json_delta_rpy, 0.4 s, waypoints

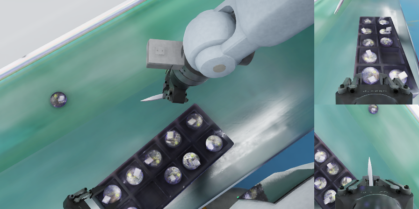R 385 -18 147, 19 16 -97, 83 -56 7, 9. L 278 199 34, 10 -73 -67, -99 -14 1, 41. Camera 136 163 967, 28 -18 -94, -54 -84 0

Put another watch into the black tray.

{"right": {"position": {"x": 0.1, "y": 0.0, "z": 0.2}, "rotation": {"roll": 0.0, "pitch": -0.1, "yaw": 0.0}, "grip": 0.00}, "left": {"position": {"x": 0.2, "y": -0.7, "z": -0.8}, "rotation": {"roll": 0.1, "pitch": 0.0, "yaw": 0.0}, "grip": 0.54}}
